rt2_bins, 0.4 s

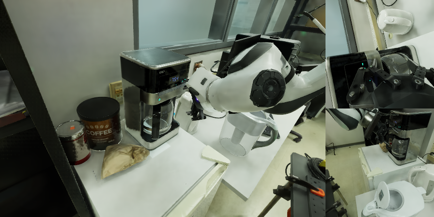R 651 32 347, 67 -49 -56, -46 32 -83, 88. Camera 436 523 645, 46 -70 -55, -81 -59 8

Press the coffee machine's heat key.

0 129 125 128 128 128 128 1
